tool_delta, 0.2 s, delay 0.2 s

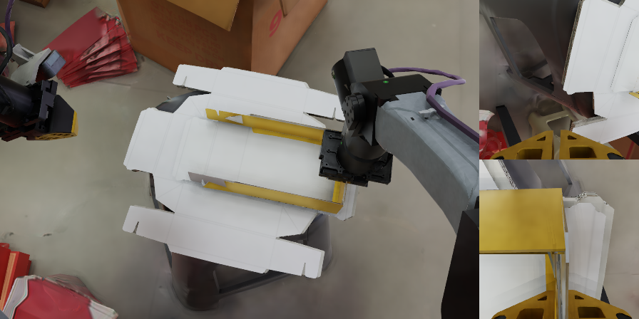R 166 673 219, 1 100 -2, 98 -1 -22, 3. L -261 612 273, 50 86 -1, 86 -50 3, 0. Camera 700, 0 94 34, 100 0 0

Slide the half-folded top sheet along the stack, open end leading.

R509452484500501493497 L500500500500500500500
